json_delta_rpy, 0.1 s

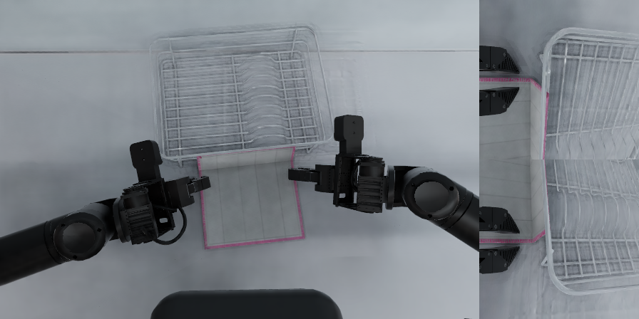R 362 -168 21, 30 36 -88, 8 -93 -35, 21. L 342 70 22, 35 -30 -89, 9 -93 35, 22. Camera 150 6 854, 29 -4 -96, -2 -100 4

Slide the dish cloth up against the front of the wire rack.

{"right": {"grip": 0.20}, "left": {"position": {"x": 0.3, "y": -0.4, "z": -0.3}}}
